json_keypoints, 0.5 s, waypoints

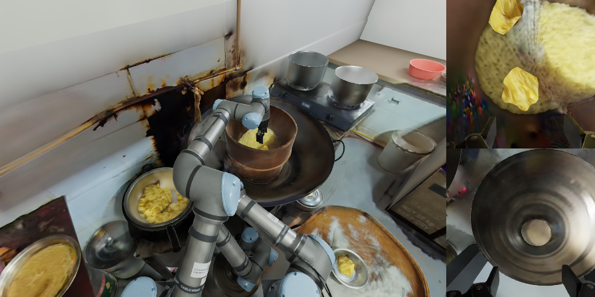R 226 -87 422, -18 19 -96, -10 -98 -18, 76. L 720 -247 964, 11 -17 -98, 90 -41 17, 79. Camera -101 -38 1747, 69 1 -72, -1 -100 -3
{"right": {"points": [248.0, -110.1, 537.7, 230.9, -40.1, 430.4, 221.6, -134.1, 413.5]}, "left": {"points": [706.6, -227.5, 1082.0, 764.0, -267.7, 972.8, 675.7, -227.3, 956.0]}}

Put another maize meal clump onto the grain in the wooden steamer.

{"right": {"points": [248.2, -110.0, 537.7, 231.0, -39.9, 430.5, 221.6, -134.1, 413.5]}, "left": {"points": [696.3, -212.6, 1160.5, 754.0, -253.0, 1051.7, 666.4, -213.1, 1034.4]}}
